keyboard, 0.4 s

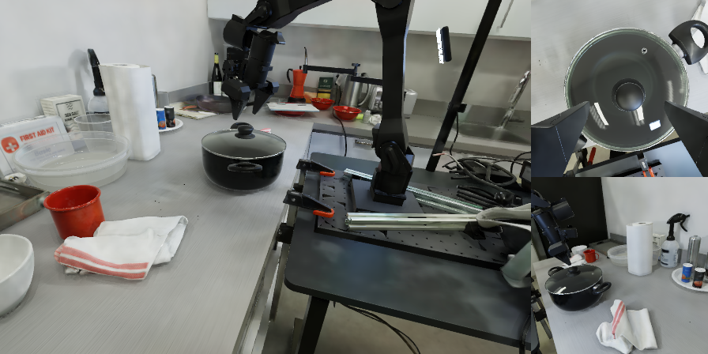R -41 172 710, -21 97 13, 52 0 85, 86. Camera 368, 3 46 89, 100 -7 0

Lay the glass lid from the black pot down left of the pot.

> a2 f32 w8 e1 x16
